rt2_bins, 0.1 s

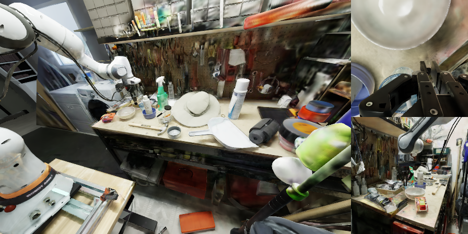R 635 -42 75, -1 0 -100, 72 70 -1, 13. Camera -24 -616 449, 78 27 -57, 28 -96 -8

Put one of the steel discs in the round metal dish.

0 128 128 128 128 128 128 254
